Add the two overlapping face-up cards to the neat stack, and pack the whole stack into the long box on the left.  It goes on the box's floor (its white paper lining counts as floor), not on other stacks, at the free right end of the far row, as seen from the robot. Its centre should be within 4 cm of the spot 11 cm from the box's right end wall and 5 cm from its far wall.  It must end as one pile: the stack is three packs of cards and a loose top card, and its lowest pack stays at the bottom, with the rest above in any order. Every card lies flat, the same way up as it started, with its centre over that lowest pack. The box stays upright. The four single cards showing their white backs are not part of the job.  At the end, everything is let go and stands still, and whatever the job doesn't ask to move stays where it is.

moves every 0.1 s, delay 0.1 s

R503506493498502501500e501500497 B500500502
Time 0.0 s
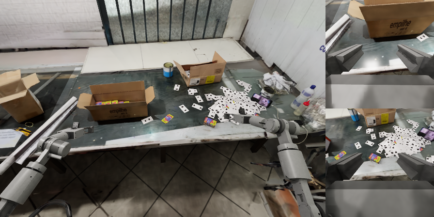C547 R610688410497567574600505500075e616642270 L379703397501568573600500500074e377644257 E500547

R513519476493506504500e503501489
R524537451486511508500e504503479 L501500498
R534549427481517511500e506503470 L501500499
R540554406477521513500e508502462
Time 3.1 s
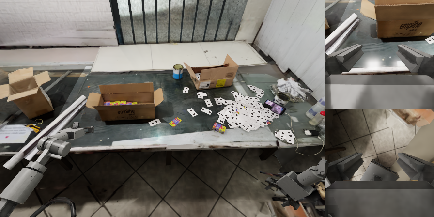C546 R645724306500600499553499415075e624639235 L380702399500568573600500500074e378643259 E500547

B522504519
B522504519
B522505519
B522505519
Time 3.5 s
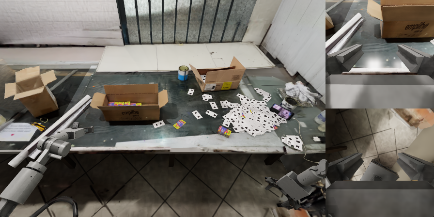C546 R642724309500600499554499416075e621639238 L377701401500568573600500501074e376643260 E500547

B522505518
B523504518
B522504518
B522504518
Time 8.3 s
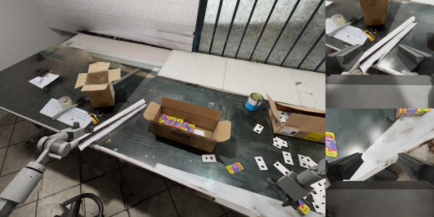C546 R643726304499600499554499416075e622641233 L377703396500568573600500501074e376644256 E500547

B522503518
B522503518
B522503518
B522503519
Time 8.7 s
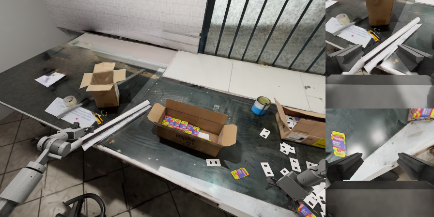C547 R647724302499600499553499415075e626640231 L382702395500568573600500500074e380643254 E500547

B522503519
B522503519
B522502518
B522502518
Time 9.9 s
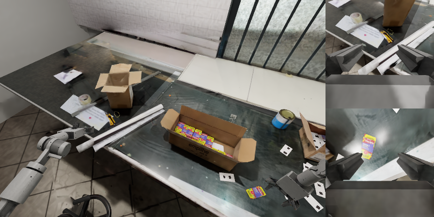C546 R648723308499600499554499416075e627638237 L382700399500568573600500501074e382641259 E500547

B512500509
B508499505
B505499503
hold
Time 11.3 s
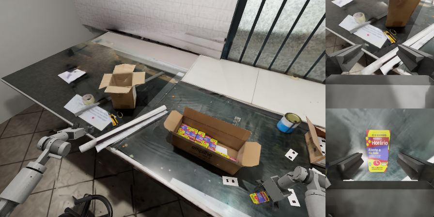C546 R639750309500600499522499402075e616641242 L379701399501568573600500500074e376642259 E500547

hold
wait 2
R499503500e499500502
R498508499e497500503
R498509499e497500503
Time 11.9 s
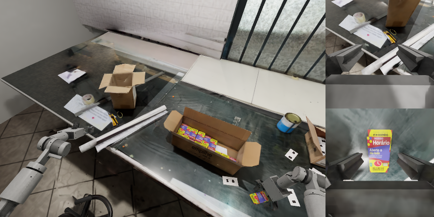C546 R639751310500600499522499402075e615641242 L379701399501568573600500500074e376642259 E500547

R499504500e499500502
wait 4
R499500501
R499501502
R500501501500500500495
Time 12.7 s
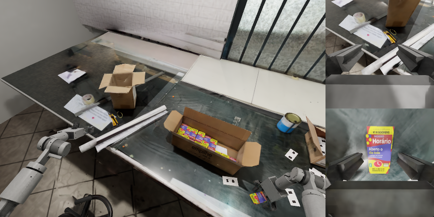C546 R638753310500600499522499402075e614641243 L379701399501568573600500500074e376642259 E500547

R500500500500501500495
R500499500500501500494
R500500500500500500494
R500500500500500500494
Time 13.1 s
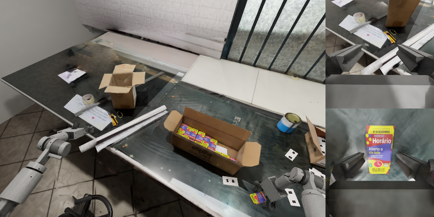C546 R638753310500600499521499402070e614641243 L379701399501568573600500500074e376642259 E500547

R500499500500500500494
R500500500500500500494
R500500500500500500494
R500500500500500500494
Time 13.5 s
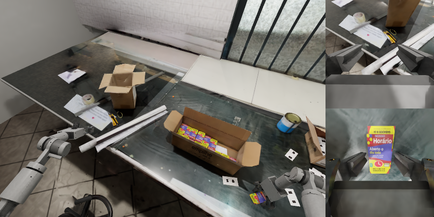C546 R638753310500600499522499402061e614641243 L379701399501568573600500500074e376642259 E500547

R500500500500500500494
R500500500500500500494
R500499500500500500494
R499498499500500500494
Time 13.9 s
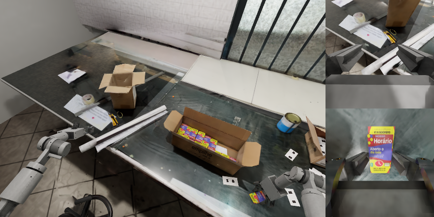C546 R638752311500600500522500402053e614641243 L379701399501568573600500500074e376642259 E500547

R500499499500500500494
R500500500500500500494
R500500500500500500495
R500500500500500500495
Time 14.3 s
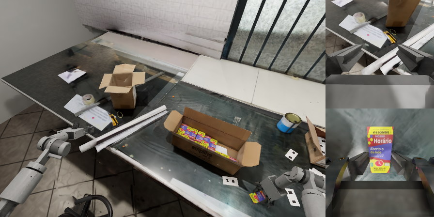C546 R638752311500600500522500402049e614641243 L379701399501568573600500500074e376642259 E500547

R500493500500500500507
R500487500
R500486500
R500487499
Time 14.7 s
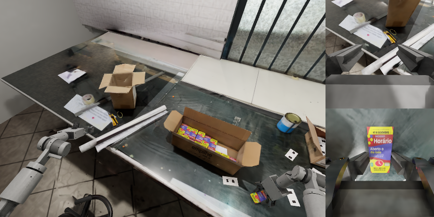C546 R638749310500600500521500402049e614641242 L379701399501568573600500500074e376642259 E500547

R499487500
R500490500
R500490500
R500488500
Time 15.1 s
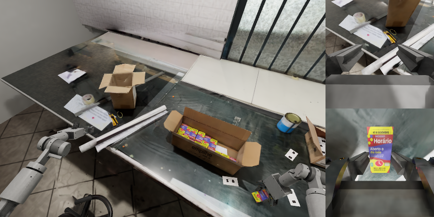C546 R638744310500600500521500402049e614641241 L379701399501568573600500500074e376642259 E500547

R500486500
R500486499
R499486500
R500491500
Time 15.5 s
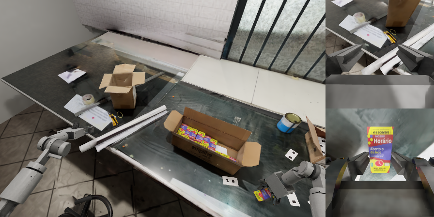C546 R639738310500600500521500402049e615641240 L379701399501568573600500500074e376642259 E500547

R500491500
R500487499
R500486500
R500486500
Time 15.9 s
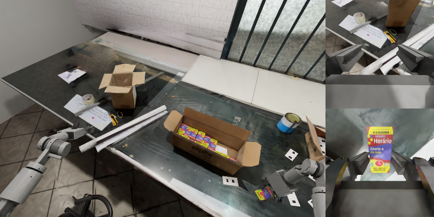C546 R638733310500600499521500402049e615641240 L379701399501568573600500500074e376642259 E500547

R500486500
R500491500
R500497500
hold
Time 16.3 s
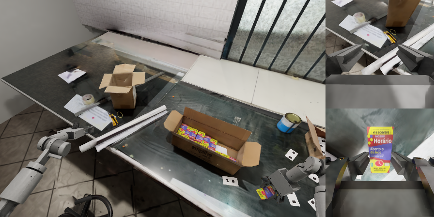C546 R638729310499600499521500402049e615641239 L379701399501568573600500500074e376642259 E500547

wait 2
R505502495499504500500e502499499
R519510479498515502500e506497491
R538518460498529503500e511495481
R554521443497540502500e516492473
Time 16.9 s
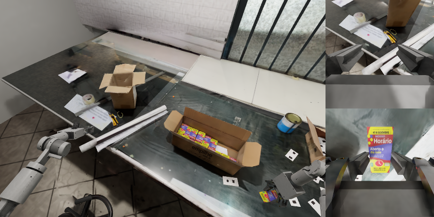C546 R643732304497600498504498400049e617640236 L378701399500568573600500500074e376642259 E500547

R564519430497547501500e519489469
R571513424498550499500e520486467
R572505424499549498500e520485468
R567498431500544496500e517485472
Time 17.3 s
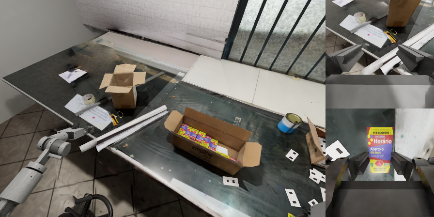C546 R671739274495600498436495424049e624635223 L379701399501568573600500500074e376642259 E500547

R554495444501534496500e513487478
R533495466501519498500e508492486
R513497487500507499500e504497495
R502499498
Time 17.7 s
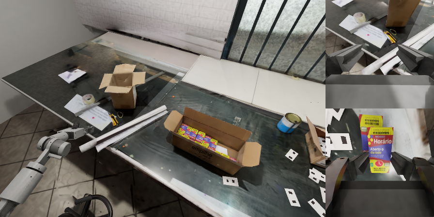C546 R690737253499600499410499457049e629630215 L379701399501568573600500499074e376642259 E500547

hold
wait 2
R504501499500500500490
R507502498
R507502498
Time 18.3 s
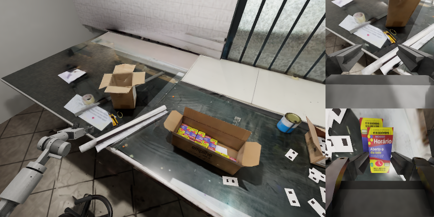C546 R691737252499600499409499458049e630630215 L379701399501568573600500500074e376642259 E500547

R506502498
R506502499
R505501499
R505501498
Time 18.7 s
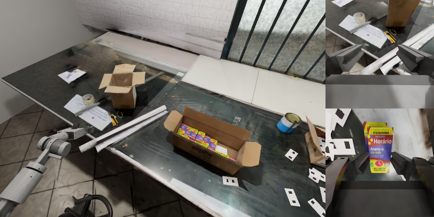C546 R693738252499600499409499458049e632630216 L379701399501568573600500500074e376642259 E500547

R504501499
R504501499
R503501499
R503501500
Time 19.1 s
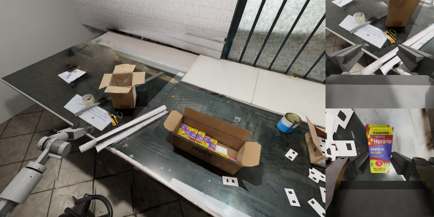C546 R695739251499600499409499458049e633630216 L379701399501568573600500500074e376642259 E500547

R502502499
R502503499
R502503500
R502502500
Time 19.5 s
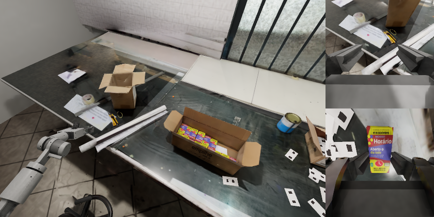C546 R696740251499600499409499458049e634630217 L379701399501568573600500500074e376642259 E500547

R502503499
R502502500
R501502500
R500503500
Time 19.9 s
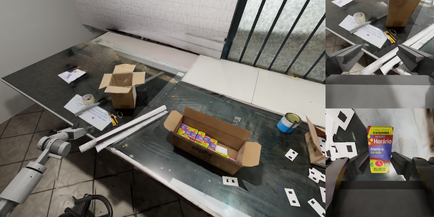C546 R697741250499600499409499458049e635630217 L379701399501568573600500500074e376642259 E500547

R500501500500500500527
R500499500500500500527
R500499500500500500521
R500499500500500500506
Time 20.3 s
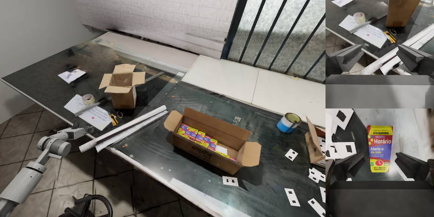C546 R697742251499600499409499458071e635630217 L379701399501568573600500500074e376642259 E500547

hold
hold
R500504500494500496500
R501508499488500493500
R501509501487499494500
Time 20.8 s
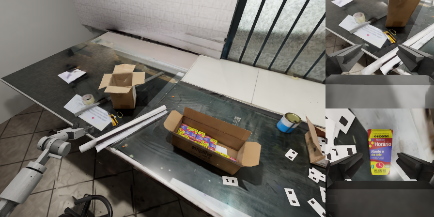C546 R697743250503600492409499459074e634631219 L379701399501568573600500500074e376642259 E500547

R501509500488499494500
R501506501492499496500
R500505501493500497500
R501505500492500496500
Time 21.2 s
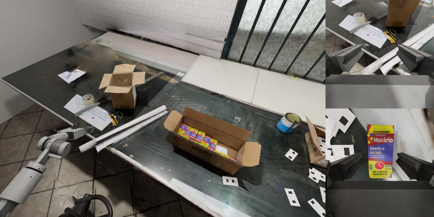C546 R697746250510597479409500458074e633634226 L379701399501568573600500500074e376642259 E500547

R500506501493499496500
R500504501496500498500
R500503501
R501504500
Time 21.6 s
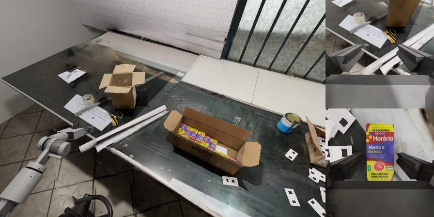C546 R697748250514594469409500458074e633635232 L379701399501568573600500500074e376642259 E500547

R500504500
R500502500
R500501500500500500490
R500500501500500500490
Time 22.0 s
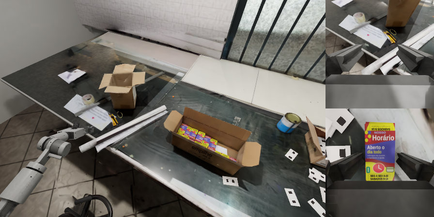C546 R697750249514594469409499458073e633635232 L379701399501568573600500500074e376642259 E500547

R500500501500500500480
R500500500500500500480
R500499500500500500484
R500499500500500500491
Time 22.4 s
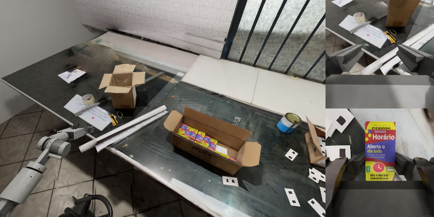C546 R697750249514594469409499458050e633635232 L379701399501568573600500500074e376642259 E500547

R500500500500500500492
R500500500500500500492
R500494501
R500488501
R500488500
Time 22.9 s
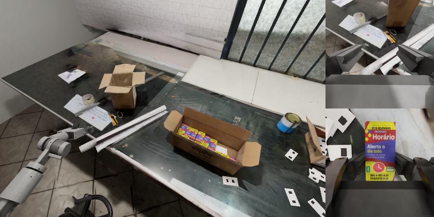C546 R697748250514594469409500458050e633635232 L379701399501568573600500500074e376642259 E500547

R500494499
hold
hold
hold
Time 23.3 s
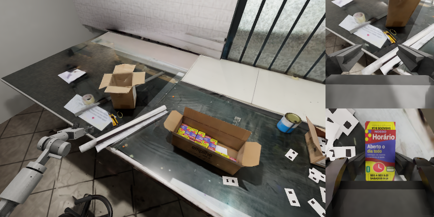C546 R698746250514594469409500458050e633635232 L379701399501568573600500500074e376642259 E500547

hold
R498497511500496500490e500501503
R492489540501486502490e499503510
R483477575502474504490e499505519
R471464604503463504490e499506527
R456451618503456503490e499506532
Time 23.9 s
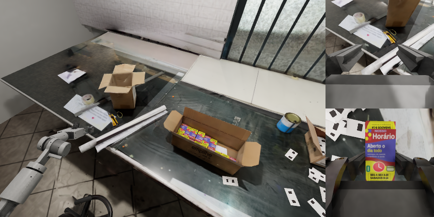C546 R692739273518595475426497433050e633637237 L379701399501568573600500500074e376642259 E500547

R442440618503451502490e499505535
R433432608503449500490e499504536
R428429590503451498490e499502535
R431433568502455496490e500501532
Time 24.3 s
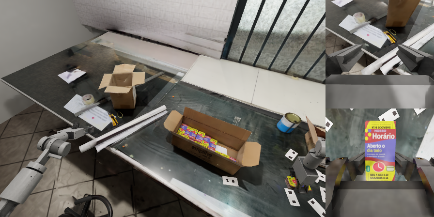C546 R667712321527596497492499400050e632639251 L378701399501568573600500500074e376642259 E500547

R440443547502462495490e501500528
R455457529501472495490e501499521
R474475514501484497490e500499513
R491491505501494499490e500500504
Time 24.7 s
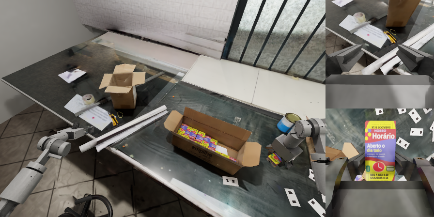C546 R644690340530594514543500410050e632639261 L378701399501568573600500500074e376642259 E500547

R499499501
hold
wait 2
R487503510499495500490e494501507
R454512534499484502490e481502523
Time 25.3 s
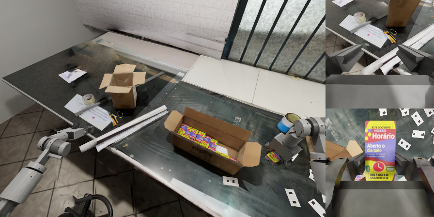C546 R642690341530594515546499411050e631639264 L379701399501568573600500499074e376642259 E500547

R419518559500472503490e467502537
R400515568501466501490e459499545
R407507560502469499490e462495543
R438500539502479498490e475495529
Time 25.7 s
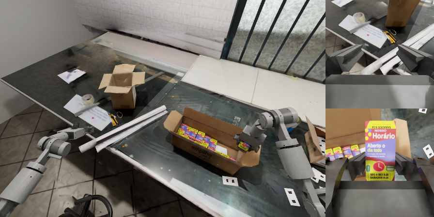C546 R609696365520595525579500439050e620639277 L378701399500568573600500500074e376642259 E500547

R475498515501492499490e490497512
R495498504
hold
hold
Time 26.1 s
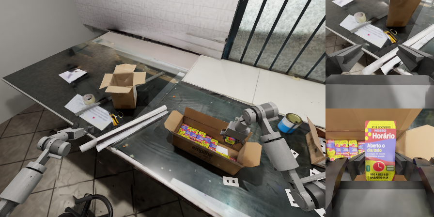C546 R597696372517594529586500449050e614638283 L378701399501568573600500500074e376642259 E500547

hold
R501505502e500500499
R503518508e500500499
R505534513e499500499
R506547514e498500498
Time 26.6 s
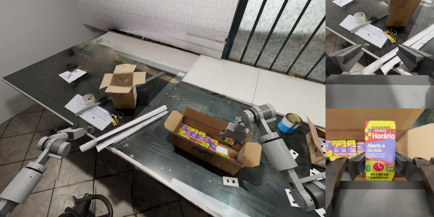C546 R599702374517594529586500449050e614638283 L378701399501568573600500500074e376642259 E500547

R508555511500501500490e497501498
R509557506e497501498
R508553502e498501498
R507542498e498500498
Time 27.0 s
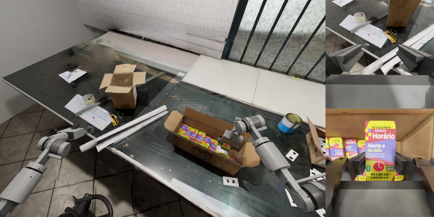C546 R602725378518594529586499449050e613638283 L378701399501568573600500500074e376642259 E500547

R504525497e499500498
R501509499e500500499
hold
hold
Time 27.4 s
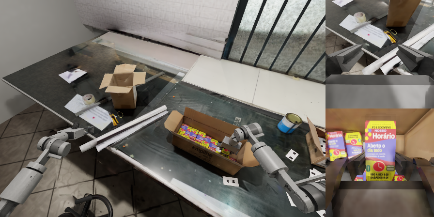C546 R604735376518594528586499448050e613638282 L378701399501568573600500500074e376642259 E500547

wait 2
R502502505
R504504511
R503504512
R503503511
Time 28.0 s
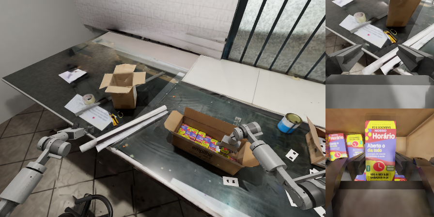C546 R604737379518594528586499449050e612638285 L378701399501568573600500500074e376642259 E500547

R503502510
R502505506
R500508501
R500508499
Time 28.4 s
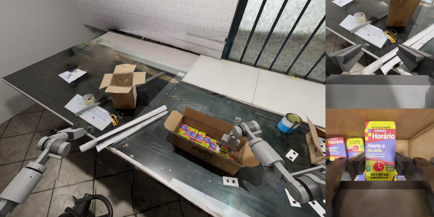C546 R605739382518594528586499449050e611636288 L378701399501568573600500500074e376642259 E500547

R500506500
R500505500
R500505500
R500504500
